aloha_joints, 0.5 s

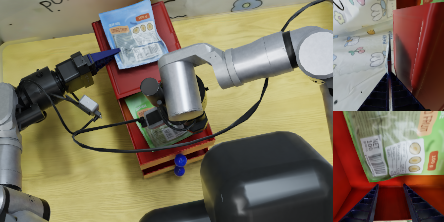R joints -110 -29 95 -96 -98 75 -98, 322 -20 169, 1 -10 -99, 99 13 0, 51. L joints -40 49 -31 -55 -26 -69 108, 487 135 250, 26 -96 -6, 0 6 -100, 6. Camera 48 109 1266, 26 -6 -96, -21 -98 0
[-0.699, 0.856, -0.543, -0.960, -0.455, -1.201, 1.888, 0.06, -1.912, -0.512, 1.655, -1.670, -1.704, 1.313, -1.711, 0.49]

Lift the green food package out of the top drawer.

[-0.690, 0.860, -0.554, -0.969, -0.468, -1.183, 1.884, 0.00, -1.906, -0.514, 1.656, -1.674, -1.694, 1.296, -1.716, 0.50]
